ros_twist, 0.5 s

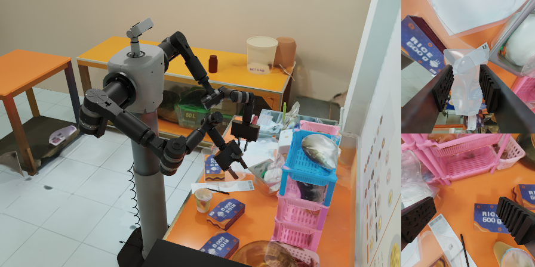R 591 -162 229, 66 -15 -74, -28 -96 -6, 80. L 544 68 196, -3 -22 -97, 99 -15 0, 33. Camera 861 -1478 1359, -28 78 -56, 94 34 0

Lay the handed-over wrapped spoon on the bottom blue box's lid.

right_twist: {linear: {x: -0.037, y: 0.164, z: 0.028}, angular: {x: 1.09, y: 0.52, z: -1.30}}
right_gripper: {position: 0.080}
left_twist: {linear: {x: 0.000, y: 0.000, z: 0.000}, angular: {x: 0.00, y: 0.00, z: 0.00}}
left_gripper: {position: 0.028}
